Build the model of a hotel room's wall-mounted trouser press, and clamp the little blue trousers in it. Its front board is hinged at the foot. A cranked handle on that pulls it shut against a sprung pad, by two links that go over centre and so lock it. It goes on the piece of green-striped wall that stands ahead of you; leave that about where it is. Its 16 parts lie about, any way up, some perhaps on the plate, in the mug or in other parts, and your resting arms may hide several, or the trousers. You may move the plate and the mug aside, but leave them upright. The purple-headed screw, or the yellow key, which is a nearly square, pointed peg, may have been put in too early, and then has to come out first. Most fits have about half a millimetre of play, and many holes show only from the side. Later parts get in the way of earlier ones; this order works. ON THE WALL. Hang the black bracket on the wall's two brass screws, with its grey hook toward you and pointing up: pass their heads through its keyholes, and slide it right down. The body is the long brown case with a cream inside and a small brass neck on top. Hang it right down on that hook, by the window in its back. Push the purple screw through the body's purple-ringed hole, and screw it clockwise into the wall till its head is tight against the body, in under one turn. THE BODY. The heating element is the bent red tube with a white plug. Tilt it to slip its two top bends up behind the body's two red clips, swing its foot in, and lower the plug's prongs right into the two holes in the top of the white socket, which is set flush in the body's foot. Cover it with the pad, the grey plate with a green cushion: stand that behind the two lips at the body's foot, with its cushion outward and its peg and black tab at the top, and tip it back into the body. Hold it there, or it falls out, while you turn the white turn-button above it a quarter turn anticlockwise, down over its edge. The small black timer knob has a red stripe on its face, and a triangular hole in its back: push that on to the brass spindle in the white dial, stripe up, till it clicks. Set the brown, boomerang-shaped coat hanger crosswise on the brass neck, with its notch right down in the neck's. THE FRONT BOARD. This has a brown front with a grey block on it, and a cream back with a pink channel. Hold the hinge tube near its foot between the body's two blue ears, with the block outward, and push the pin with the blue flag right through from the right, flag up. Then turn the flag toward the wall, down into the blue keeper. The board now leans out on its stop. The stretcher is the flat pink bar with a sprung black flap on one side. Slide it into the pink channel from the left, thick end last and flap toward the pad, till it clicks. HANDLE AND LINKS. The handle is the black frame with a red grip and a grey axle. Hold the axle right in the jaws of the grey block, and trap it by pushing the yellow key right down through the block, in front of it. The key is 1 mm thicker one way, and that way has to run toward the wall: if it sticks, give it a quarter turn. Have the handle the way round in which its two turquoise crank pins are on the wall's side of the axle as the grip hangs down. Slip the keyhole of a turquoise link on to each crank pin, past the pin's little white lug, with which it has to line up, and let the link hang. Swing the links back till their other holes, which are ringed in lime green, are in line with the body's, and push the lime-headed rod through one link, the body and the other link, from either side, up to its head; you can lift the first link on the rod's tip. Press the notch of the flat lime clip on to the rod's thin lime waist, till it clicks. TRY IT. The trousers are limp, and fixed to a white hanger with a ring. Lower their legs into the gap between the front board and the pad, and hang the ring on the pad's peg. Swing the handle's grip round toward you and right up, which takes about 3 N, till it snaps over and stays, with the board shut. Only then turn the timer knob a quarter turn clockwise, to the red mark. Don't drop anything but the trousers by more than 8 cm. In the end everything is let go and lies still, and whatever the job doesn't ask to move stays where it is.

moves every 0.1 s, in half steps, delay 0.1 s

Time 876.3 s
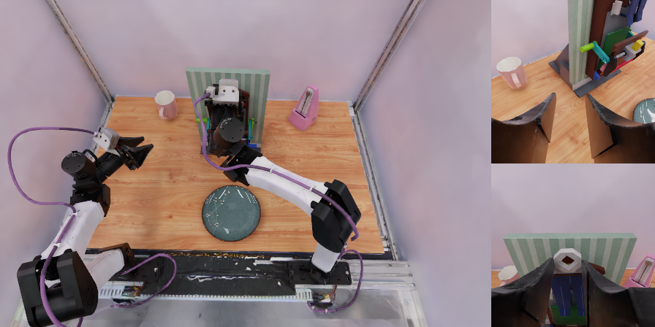C560 R491627384503474597600503497034 L429665365561496579579501439038

R498576502496502494490
R498578502496502494490
R498580502496502494490
R498582502494502494490
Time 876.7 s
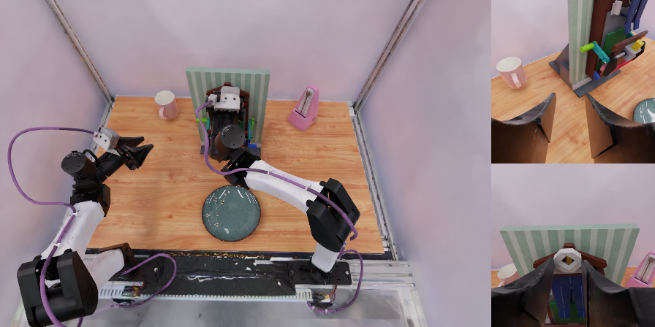C560 R491633384503474596600504498034 L429665365561496579579501439038

R500580502496502494490
R500578500496502494490
R500580500496502494490
R500580500496502494490
